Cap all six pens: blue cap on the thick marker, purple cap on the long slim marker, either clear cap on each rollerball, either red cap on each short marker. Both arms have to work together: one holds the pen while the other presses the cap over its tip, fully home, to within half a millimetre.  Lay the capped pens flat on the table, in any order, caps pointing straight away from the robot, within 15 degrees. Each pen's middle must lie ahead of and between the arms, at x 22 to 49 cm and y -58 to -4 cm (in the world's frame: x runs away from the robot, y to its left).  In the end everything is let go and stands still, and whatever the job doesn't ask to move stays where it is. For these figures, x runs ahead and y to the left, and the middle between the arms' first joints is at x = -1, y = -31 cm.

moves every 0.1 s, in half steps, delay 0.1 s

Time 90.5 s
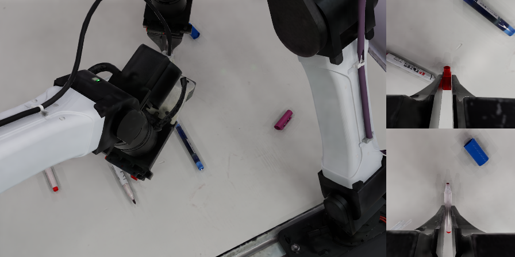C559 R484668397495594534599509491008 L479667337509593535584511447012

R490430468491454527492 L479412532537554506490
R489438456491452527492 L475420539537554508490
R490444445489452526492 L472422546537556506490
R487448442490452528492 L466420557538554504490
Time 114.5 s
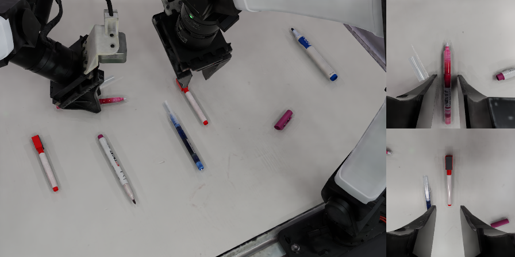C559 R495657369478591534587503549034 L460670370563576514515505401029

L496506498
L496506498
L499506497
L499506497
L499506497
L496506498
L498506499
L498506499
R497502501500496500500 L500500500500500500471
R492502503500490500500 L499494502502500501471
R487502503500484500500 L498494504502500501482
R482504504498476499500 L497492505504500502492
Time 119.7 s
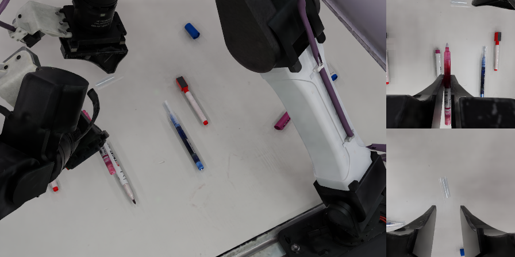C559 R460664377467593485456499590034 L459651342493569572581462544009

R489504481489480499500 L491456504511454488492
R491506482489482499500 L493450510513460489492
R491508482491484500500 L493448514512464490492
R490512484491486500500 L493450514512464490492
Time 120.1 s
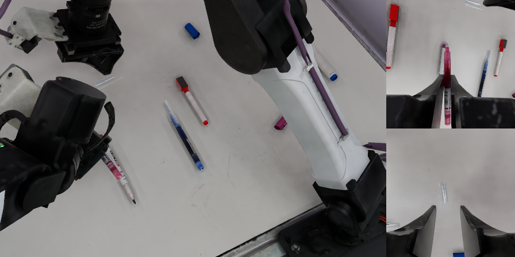C559 R458665377469594483449499586034 L458652339484571569571460558009

R493510483491488500500 L494452515513472493492
R495506484491492500500 L494458515511478497492
R497500485490494502500 L494462517512486499492
R498496486490496502500 L494462520511488501492
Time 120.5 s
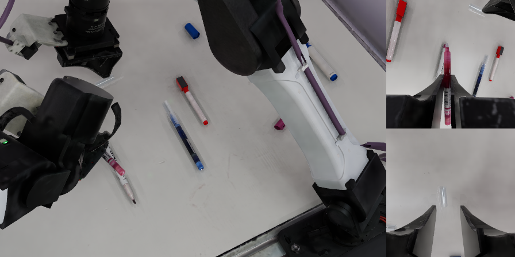C559 R458667377471594481446500584034 L458651338480571567563458565009

R498496486490496502500 L498460521513492500492
R498496486490496502500 L498462521512492502492
R499496488491496500500 L501466521511494501492
R501500489494498499500 L500476513509496500492
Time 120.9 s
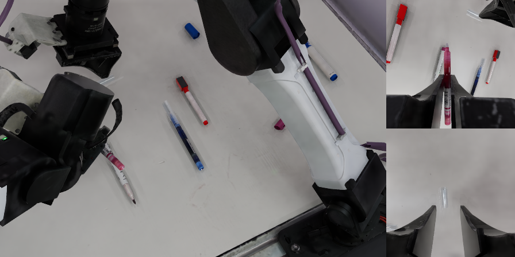C559 R457667376470593479445501583034 L457648339477570568562456565009

R504502493 L500490504
R505502496
R503502499
hold
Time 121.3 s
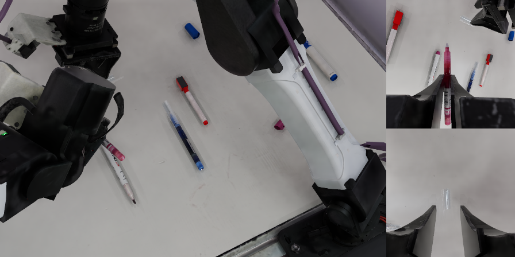C559 R457666375471593477444503583034 L457646340476567570561454565009

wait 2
R502518501
R502532501500498500500
R500536500
R499536502
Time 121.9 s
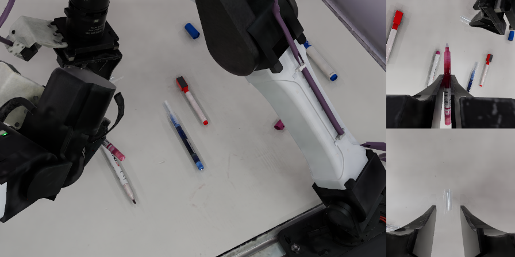C559 R458668374472593476444504583034 L457646340476567570561454565009

R495534504503498504500
R495534504
R495526504
R493520505
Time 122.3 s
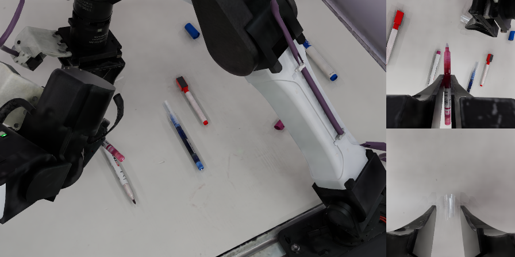C559 R459673374472593476443505582034 L457646340476567570561454565009

R493520505
R496524503
R498526504
R498526504
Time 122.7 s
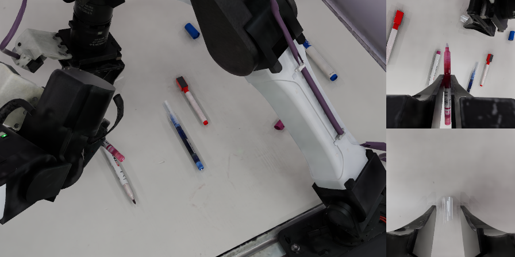C559 R458674374471593476443503582034 L457646340476567570561454565009

R499522502
R499516502
R499512502
R499510502
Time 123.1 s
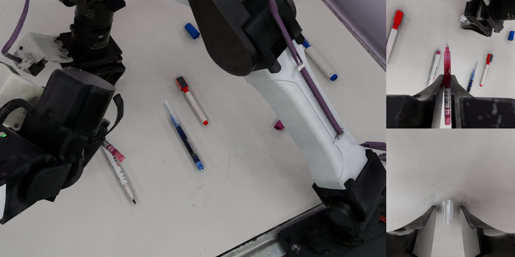C559 R458676374471593476443503582034 L457646340476567570561454565009

R499510502
R499508502
R499508502
R499508502
R499508502
R499508502
R499508502
R500508500
R500508500
R501504503500500500465
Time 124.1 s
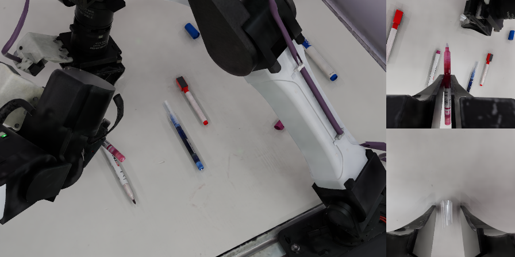C559 R458676374471593477443503582034 L457646340476567570561454565009

R501500503500500500465
R503500504500502500477
R505500503501502498486
R505500503501502498486
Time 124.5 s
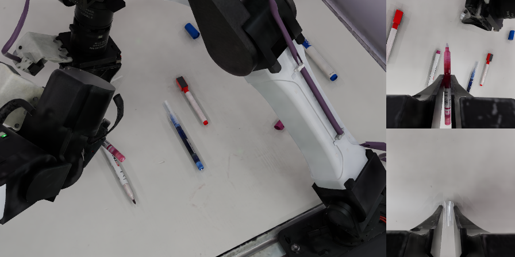C559 R457676374470592476443502582014 L457646340476567570561454565009

R504500502501502498486
R504498502
R505498503
R504474502
R504448502
R504432502496506500490
R501416503491512500490
R499418502481522502490
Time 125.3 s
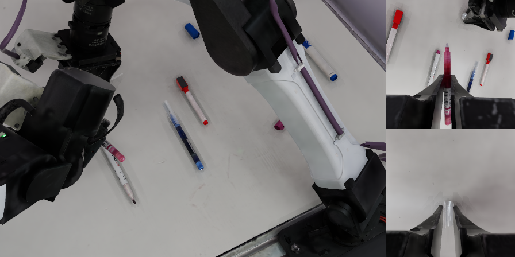C559 R457673374470592476443503582014 L457646340476567570561454565009

R502430492470530502490
R506448485460538500490
R507458481454544499490
R498458477452546498490
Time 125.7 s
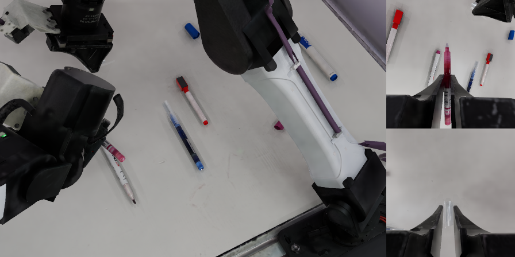C559 R454664375465589471452509587014 L457646340476567570561454565009

R490454472451546499490
R483452467452546502490
R480452465452546502490
R476454463452546502490
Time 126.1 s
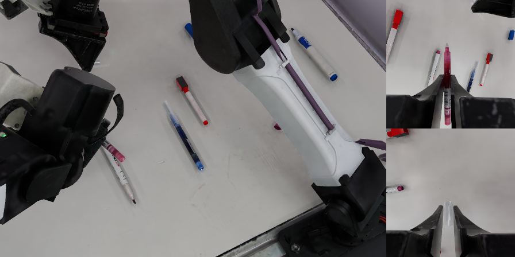C559 R451660373458583463469526592014 L457646340476567570561454565009

R470454467451546504490
R466456466453546505490
R460456468453546505490
R459460470454546506490
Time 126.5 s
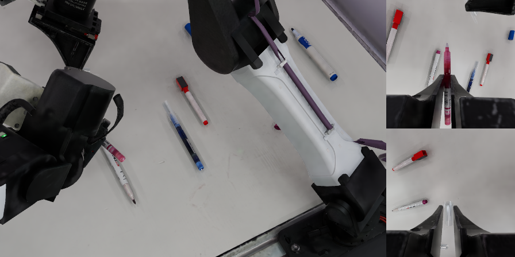C559 R447656368450574456488544589014 L457646340476567570561454565009

R457460469455546508490
R460456468457546509490
R456434473461546514490
R451408482467548521490
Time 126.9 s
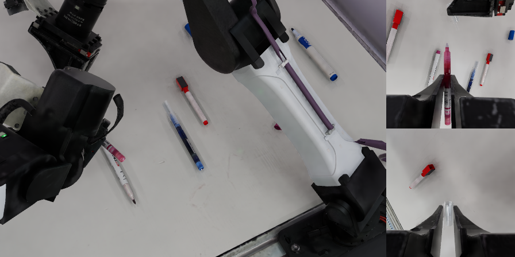C559 R443662363444567451510564576014 L457646340476567570561454565009

R449396485469548525490
R456402484469546525490
R461410484470544523490
R469418486468542522490
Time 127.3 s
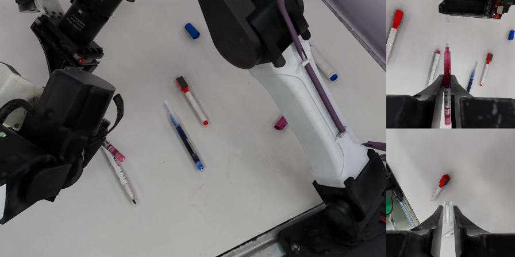C559 R440658360432558455525576560014 L457646340476567570561454565009

R475422487471542521490
R480420492479532523490
R481418497489524521490
R479416502495516522490
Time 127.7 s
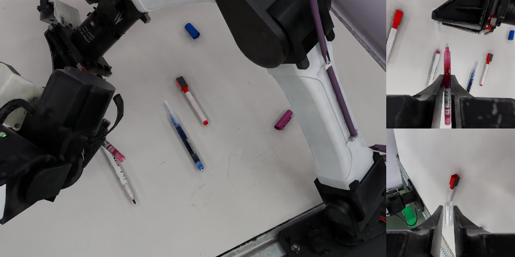C559 R440658356424551460535584542014 L457646340476567570561454565009

R487422500499512520490
R493430496500508518490
R496434495501506516490
R491434500503504515490
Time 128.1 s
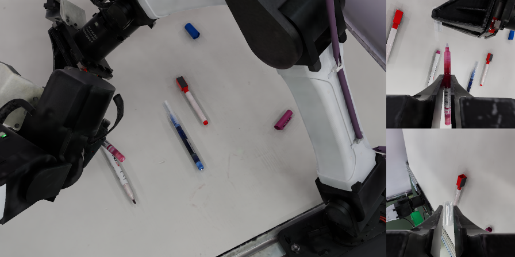C559 R440656356420548463535586536014 L457646340476567570561454565009

R487436503505502516490
R487436504505502516490
R489440503506500514490
R490440502506500514490
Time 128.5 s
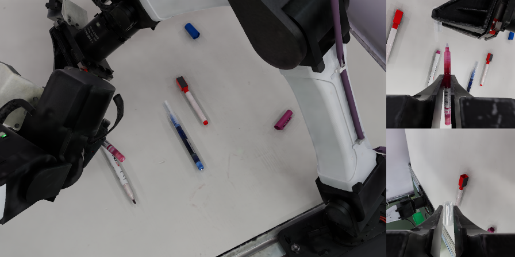C559 R440655356419547464535587535014 L457646340476567570561454565009

R490440502506500514490
R492444503505500512490
R492460503504500509490
R495484502
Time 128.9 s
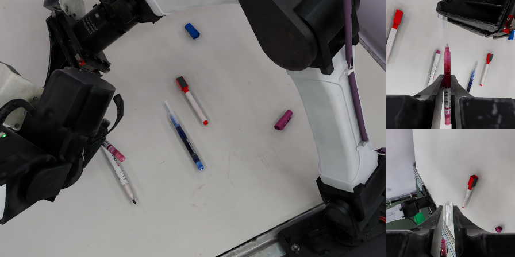C559 R439648356417543466531588537014 L457646340476567570561454565009

R496502503
R496506503
R496506503
R496506503
R496506503
R496506503
R497506501
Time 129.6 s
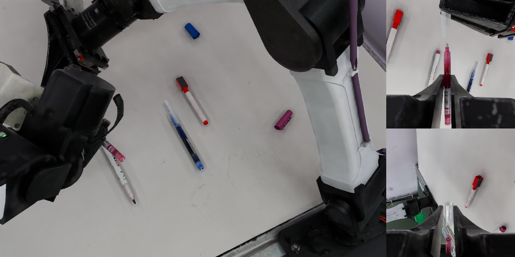C559 R439646356416542466529588537014 L457646340476567570561454565009

R499508502
R500510500
R500510500
R500510500
R500510500
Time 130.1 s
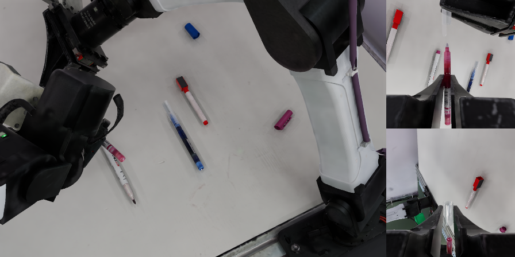C559 R439646356416542466529588537014 L457646340476567570561454565009

R500506500
hold
hold
hold
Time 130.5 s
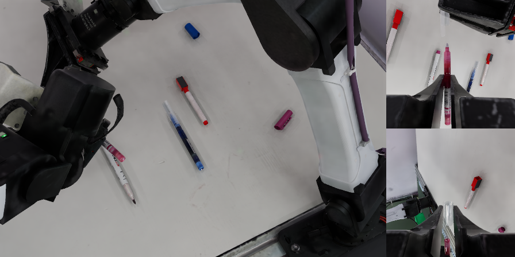C559 R439647356416542466530588537014 L457646340476567570561454565009

L497504501
L496508500
L495508502
L494506504
L497500505
L499498506
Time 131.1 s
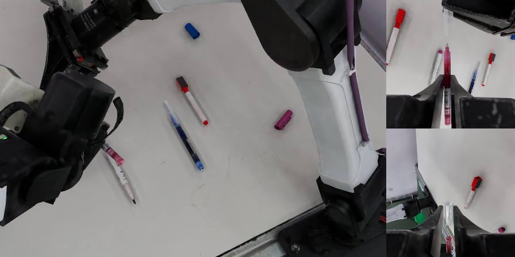C559 R439647356416542466530588537014 L457647340476568570561455565009

L500500504
L500500504
L500498504
L498498504
L498500504
L498500504
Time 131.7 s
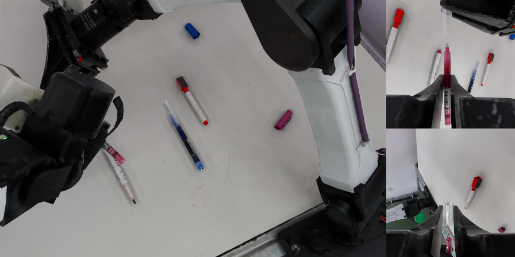C559 R439647356416542466530588537014 L457647340477568570561454565009

L496500503
hold
hold
hold
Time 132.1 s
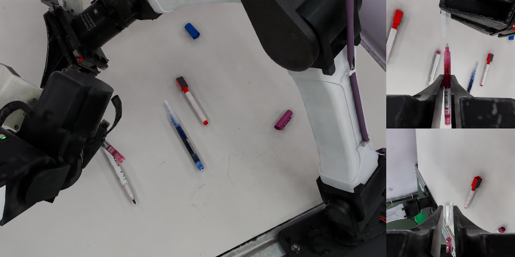C559 R439647356416543466530588537014 L457647340477567570561454564009

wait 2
L496500503
L495500506
L491500509
L491500509
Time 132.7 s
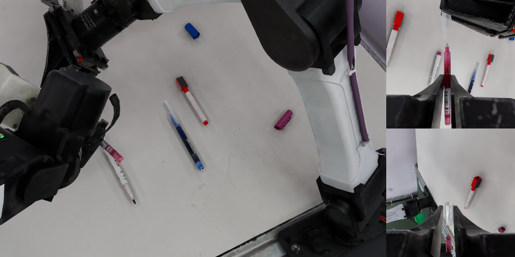C559 R439647356416543466530588537014 L456647341477567570561454565009

L493500510
L493500510
L494500508
L496500507
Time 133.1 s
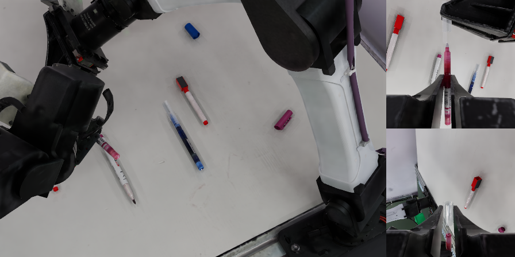C559 R439647356416543466530588537014 L455647342477568570561454564009

L497500505
L497500505
L497500505
L497500505
L497500505
L498500504
L498500504
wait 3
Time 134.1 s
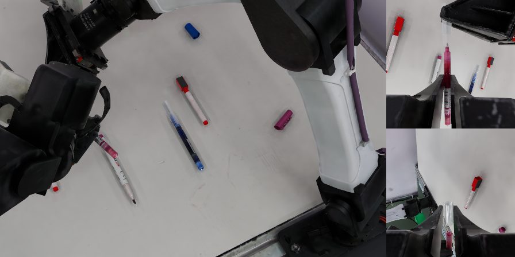C559 R439647356416543466530588537014 L455647342477568570561454564009

hold
L494500508
R499500502 L486500513
L479500519
L478500520
L479498519
L480500517
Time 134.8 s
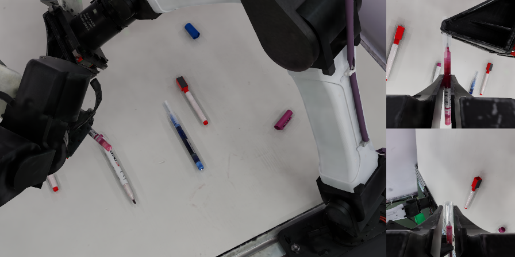C559 R438647356416543466530588537014 L452647345477567571560453565009

R506502488494498499490 L471492521501498503492
R513504475488494496490 L464488522504492505492
R521506459480492492490 L454480524507486508492
R530510441472488488490 L439472531511478510492
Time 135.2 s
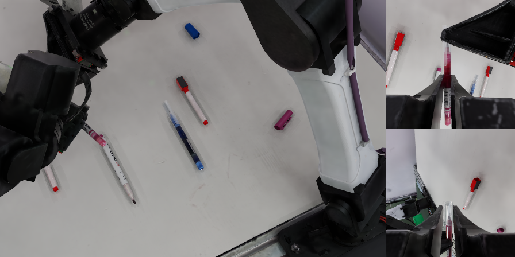C559 R438647356416543467530588538014 L450647347477567571560453564009

R537512429466484487490 L424464538516474513492
R544512415458482485490 L410458544520468513492
R545512413455480486490 L408456543523466512492
R549512410454480485490 L408454543524466510492
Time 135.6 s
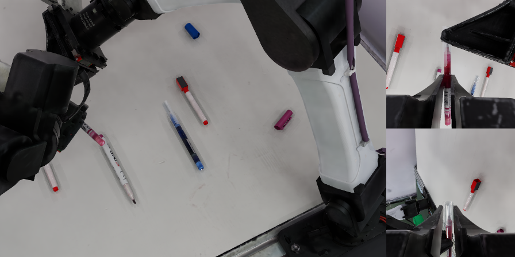C559 R438647357416542467529588538014 L449647347477567571561453564009

R548510412455480488490 L411454542525466508492
R548510412453478487490 L411454542528464507492
R548510412452478489490 L412454540528464507492
R548508412452478489490 L412454540530464507492
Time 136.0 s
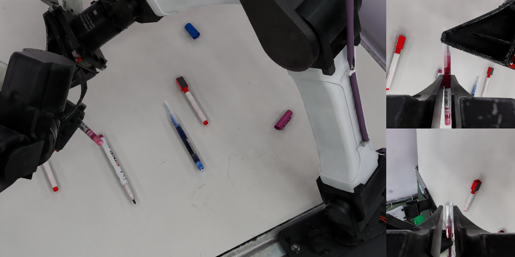C559 R438648357415542467529588537014 L449648348478567571561453564009

R538506430461482493490 L435464530523472503492
R529504448469484495490 L453470521518480500492
R528502449471484496490 L456470520515480501492
R523500460477488497490 L469476513512486499492
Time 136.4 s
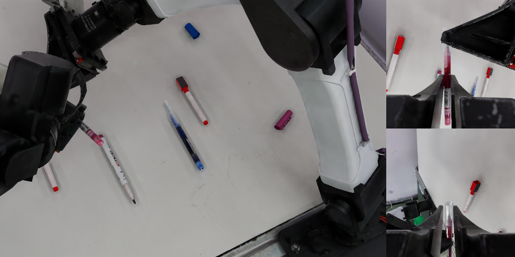C559 R438648357415541468529588537014 L449648348478566572561452563009

R518498469480490499490 L478480507510490498492
R515498476482492500490 L487484503507492495492
R511496483486494502490 L493486501505496494492
R511496483486492502490 L493486501505496496492
R509496487487494503490 L497490496505498496492
R506494492489496503490 L503492495503498495492
R505494496492496503490 L506492492501500494492
R502494496492496503490 L508492488501500494492
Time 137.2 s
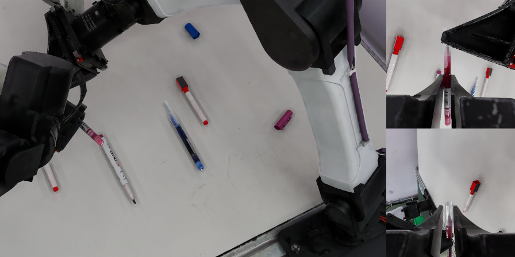C559 R438648357415541468528588537014 L449648348478566572561452563009

R497494496492496503490 L509492487501500494492
R496494500491496504490 L513492484501500494492
R492494503491496504490 L515492480501500494492
R494494504492496503490 L514494482501500494492
R495494502492496503490 L514492482501500494492
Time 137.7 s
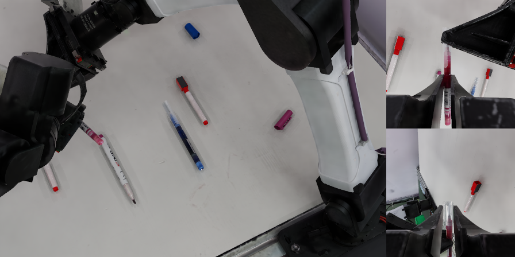C559 R437648357415540466528589536014 L448648348477566572560451564009

R496494503495498502490 L515492483501502494492
R498494504 L515492483501504494492
R499494502 L516492481500504496492
R499494502 L516492481500504496492
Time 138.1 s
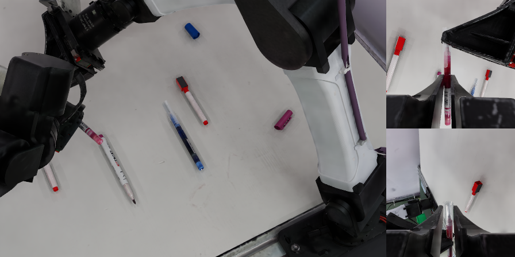C559 R437648357415540465527590535014 L448648348477565572559451564009

R498494504 L515494483500504496492
R497498505 L514498487497504496492
R496502507 L513500489496506498492
R497506510 L513504493496506498492
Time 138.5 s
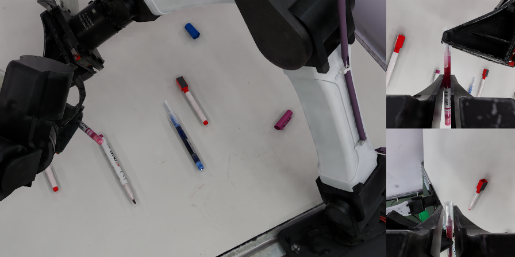C559 R437646356415537462525591534014 L448647347477564573557449564009

R496506512 L511506492496506500492
R496504512503506499490 L510504494496506500492
R496504512503506499490 L509504496496506498492
R496502512504504500490 L509504496
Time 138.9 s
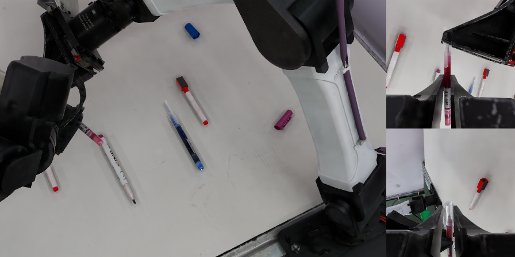C559 R437647355416537461525591532014 L449647346476565572557449564009

R497502510 L509502496
R497502510 L509502496
R497502510 L509502496
R497502510 L509502496
R497502510 L508502497
R497500510 L508502497
R497500510506504501490 L508502497
R497500510506502501490 L508502497
R497500510506502501490 L508502497
R519490519506502501520 L504502497498502499492
R541480530506502501520 L498502499500500500492
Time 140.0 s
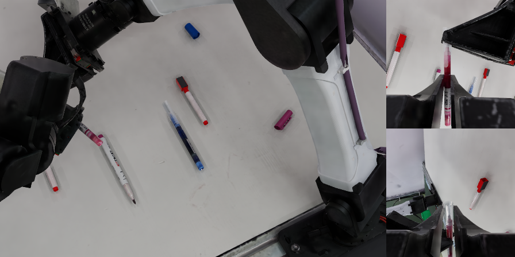C559 R437647355416537461526591531015 L449647346477565572558449564009

R554472535511496501518 L498500499
R564462520511484501500 L474494511505490503492
R562458489516464499500 L451492517504484509492
R560462466521450498500 L440492516504484513492
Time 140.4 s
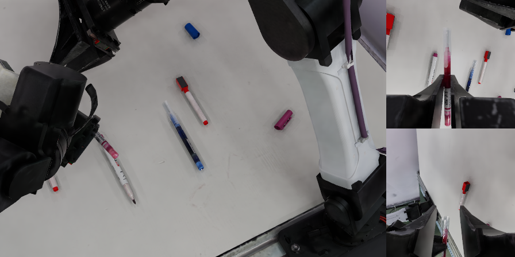C559 R443646368414542471530588536033 L456648343487569571562450560009

R565474452523442494500 L429494515502488519492
R575496446522440489500 L421492513500490522492
R589520440515438483500 L410494512498492526492
R600526441515440480500 L408496509496494529492
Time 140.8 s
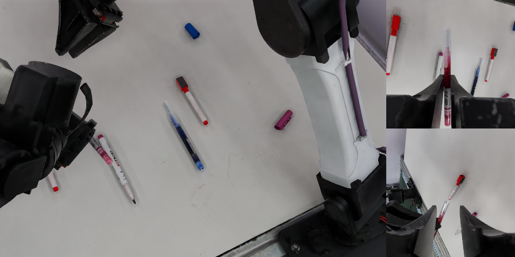C559 R447640369421549464521578559033 L454649342487571569567455559009

R609520441515440483500 L407498506495496531492
R613512441516440486500 L404500502492496532492
R619508440517440489500 L402504499492496534492
R621508441517440489500 L398506497492498534492
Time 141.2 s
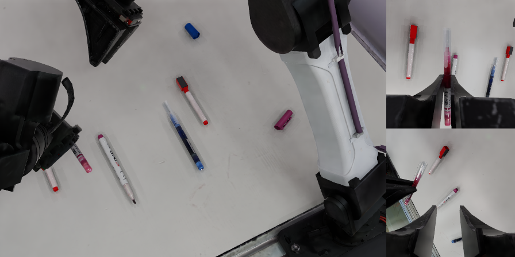C559 R460645367435562456514566574033 L448649340485574566576466556009

R595498443508454493500 L412504504497494528492
R596494439507454495500 L413506503497494528492
R603486436509454496500 L414510501497494528492
R591478437507460499500 L418508503498492526492
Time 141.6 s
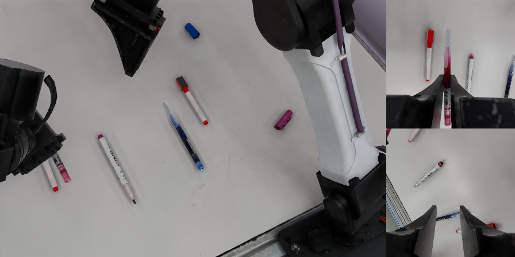C559 R472651366448571453503556583033 L442651338483576563582477552009

R597476438508460497500 L413510503498490526492
R599482439510458498500 L415512503498492526492
R593488438505460498500 L419512505498490526492
R598492436506458496500 L421516504498492526492
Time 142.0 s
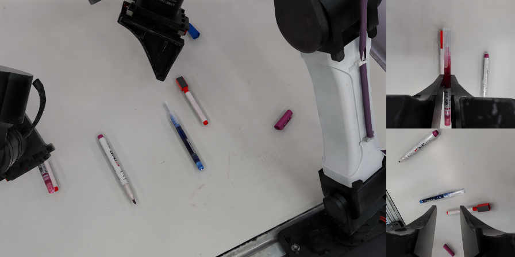C559 R485652365457579455491546589033 L438653336480578560587485548009

R602494438506456496500 L425518506497492528492
R593494438504460497500 L428520508498490526492
R594496440508458497500 L431522512499490524492
R596498441510456498500 L434528515499490524492
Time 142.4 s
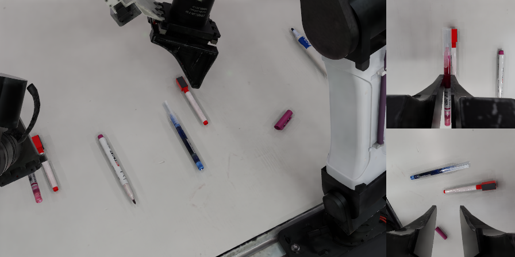C559 R498655363467585458480537591033 L435655334479579558590493542009

R585500440505460498500 L435528516500486522492
R586502443508456497500 L439534518501486521492
R588506447511454497500 L442536522503484520492
R574506444504460497500 L442528524506482519492
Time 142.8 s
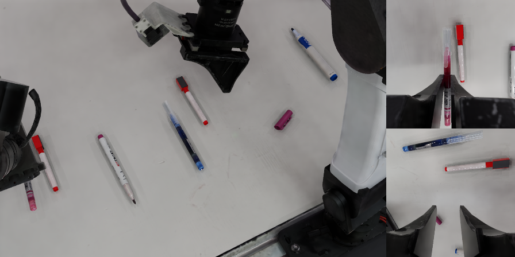C559 R511657361476590464468527591033 L433659333478580555592500538009

R577506443506458496500 L445530528508480515492
R575510446509454496500 L445528528511478514492
R583518439513448493500 L445528528511478514492
R579518442513446493500 L446528526511478514492
